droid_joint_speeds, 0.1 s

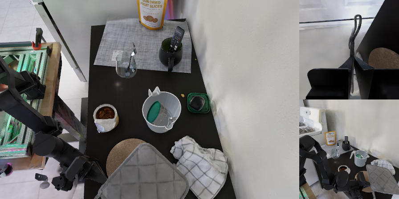R joints -58 120 36 75 -22 92, 302 -359 100, 81 -58 -13, -5 15 -99, 1. Camera 432 -410 714, 3 45 -89, 100 -7 0

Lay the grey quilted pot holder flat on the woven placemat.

[0.11, -0.51, -0.38, -0.10, 0.03, 0.01, 1.00]
